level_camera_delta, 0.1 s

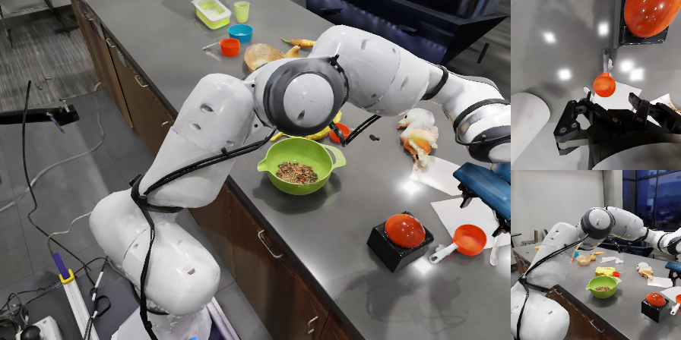R 523 686 490, 3 100 -2, -42 3 91, 88. Camera 787, 0 72 69, 100 0 0

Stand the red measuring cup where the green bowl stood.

R497497505502500503501
